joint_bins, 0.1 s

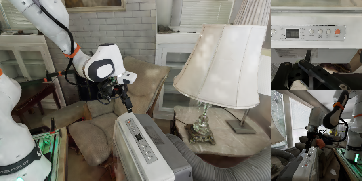R joints -3 -4 17 -153 -6 162 20, 453 111 383, 20 0 -98, 1 100 0, 83. Camera 260 -464 804, 35 82 -46, 91 -40 -2

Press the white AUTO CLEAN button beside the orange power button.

128 128 128 128 128 128 128 255
